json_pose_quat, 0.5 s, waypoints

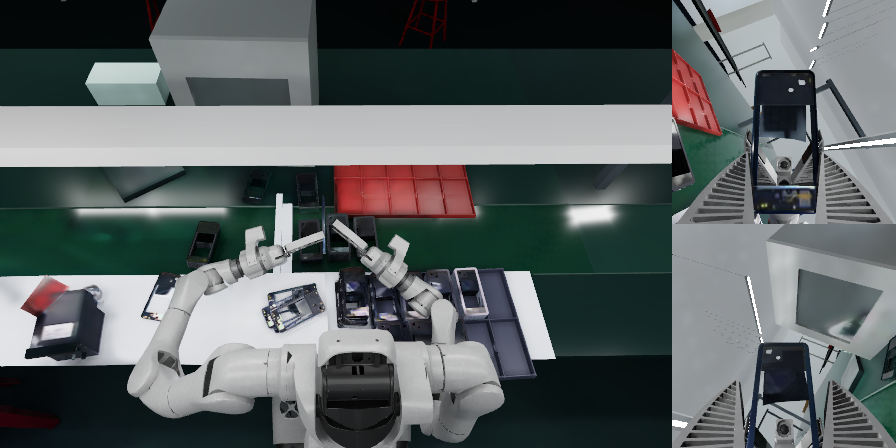R 464 16 258, 58 76 28, 44 0 -90, 91. L 436 69 246, 30 -94 15, -43 0 90, 74. Camera -172 48 1279, 53 -2 -85, -2 -100 1
{"right": {"position": [0.464, 0.016, 0.258], "rotation": [0.700, -0.594, 0.089, -0.387], "gripper": 0.091}, "left": {"position": [0.436, 0.069, 0.246], "rotation": [0.708, 0.650, -0.037, 0.273], "gripper": 0.074}}

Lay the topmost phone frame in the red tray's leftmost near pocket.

{"right": {"position": [0.463, 0.045, 0.260], "rotation": [0.699, -0.594, 0.089, -0.388], "gripper": 0.092}, "left": {"rotation": [0.708, 0.650, -0.036, 0.273], "gripper": 0.063}}
